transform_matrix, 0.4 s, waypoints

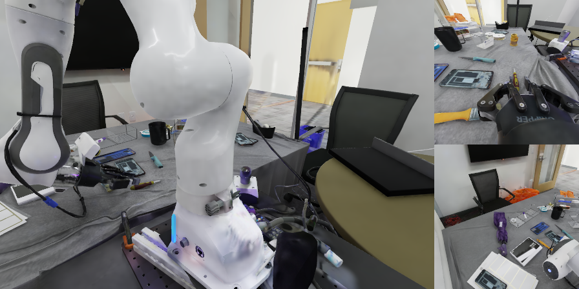R 349 40 46, 0 -89 -46, -100 0 0, 36. Camera -315 224 433, 72 -58 -38, -63 -78 0
matrix: 0.003 -1.000 0.002 0.349 -0.464 -0.003 -0.886 0.040 0.886 0.002 -0.464 0.046; gripper: 0.036

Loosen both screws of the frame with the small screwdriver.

matrix: 0.003 -1.000 -0.003 0.349 -0.468 0.001 -0.884 0.040 0.884 0.004 -0.468 0.044
